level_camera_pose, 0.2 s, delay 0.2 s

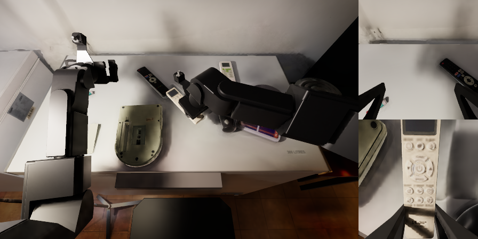R 46 455 299, -13 98 17, 77 -1 63, 38. L -269 385 435, -1 50 86, 100 1 0, 99. Base. Camera 530, 0 86 51, 100 0 0
R511614325487598517577499563038 L433596359499550586600501500099 B500500500

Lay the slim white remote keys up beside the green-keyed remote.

R511614324487598517577500564026
